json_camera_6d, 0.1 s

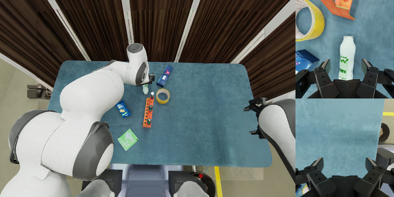R 421 93 549, 1 35 94, 1 94 -35, 85. L -18 -96 873, 11 38 92, -98 19 4, 62. Camera 848, 0 -34 -94
{"right": {"position": [0.421, 0.093, 0.549], "rotation": [1.000, -0.012, -0.002, 0.011, 0.938, -0.346], "gripper": 0.085}, "left": {"position": [-0.018, -0.096, 0.873], "rotation": [0.163, 0.906, -0.390, -0.980, 0.194, 0.039], "gripper": 0.062}}

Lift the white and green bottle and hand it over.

{"right": {"position": [0.421, 0.093, 0.549], "rotation": [1.000, -0.012, -0.002, 0.011, 0.938, -0.346], "gripper": 0.085}, "left": {"position": [-0.017, -0.117, 0.877], "rotation": [0.139, 0.923, -0.358, -0.989, 0.147, -0.004], "gripper": 0.063}}
